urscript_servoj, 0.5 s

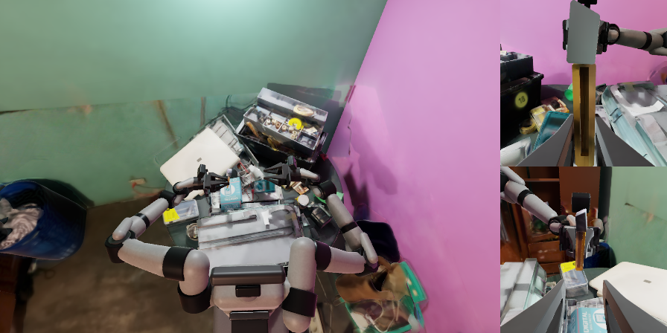R joints -8 60 -3 -124 62 7 -65, 431 -81 293, 2 100 5, 100 -2 0, 31. L joints -56 63 -73 -96 76 -29 -64, 426 82 251, 2 -100 2, -100 -2 5, 16. Camera -128 -7 1247, 53 -1 -85, -3 -100 -1
servoj([-0.1463, 1.0453, -0.0524, -2.1695, 1.0818, 0.1283, -1.1306]) # right
rq_move(167) # right
servoj([-0.9818, 1.1053, -1.2742, -1.6755, 1.3201, -0.5007, -1.1235]) # left
rq_move(209) # left

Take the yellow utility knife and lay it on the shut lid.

servoj([-0.0618, 1.6399, 0.3000, -2.2022, 1.0100, 0.2433, -1.2837]) # right
rq_move(165) # right
servoj([-1.3006, 1.3745, -1.3025, -1.6609, 0.9685, -0.0866, -1.2161]) # left
rq_move(226) # left
